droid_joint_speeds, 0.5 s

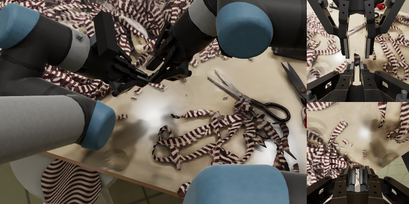R joints -169 -53 75 -100 -57 68, 611 136 131, -28 50 -82, -88 -48 0, 27. L joints -187 -65 119 -175 -125 44, 595 167 111, 34 -62 -71, -88 -48 0, 8. Camera 163 -2 768, 50 16 -85, 31 -95 0

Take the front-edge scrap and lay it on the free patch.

[0.00, 0.00, 0.01, -0.01, 0.00, 0.00, 0.68, 0.00, 0.00, 0.00, 0.00, 0.00, 0.00, 1.00]
